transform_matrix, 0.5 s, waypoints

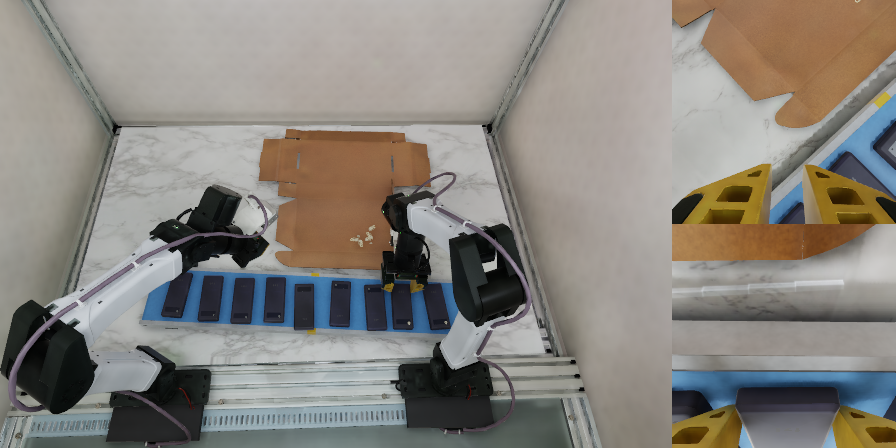R 203 -225 45, -32 1 -95, -4 -100 0, 45. L 281 99 147, 41 -44 -80, -73 -69 0, 15. Camera -157 -26 977, 50 -5 -87, -3 -100 4
right matrix: 0.947 -0.037 -0.321 0.203 -0.036 -0.999 0.008 -0.225 -0.321 0.004 -0.947 0.045; gripper: 0.045
left matrix: 0.549 -0.728 0.410 0.281 -0.582 -0.685 -0.438 0.099 0.600 0.002 -0.800 0.147; gripper: 0.015

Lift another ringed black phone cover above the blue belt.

right matrix: 0.947 -0.040 -0.318 0.206 -0.039 -0.999 0.009 -0.220 -0.318 0.004 -0.948 0.080; gripper: 0.000
left matrix: 0.552 -0.725 0.413 0.281 -0.585 -0.689 -0.428 0.100 0.594 -0.005 -0.804 0.147; gripper: 0.014
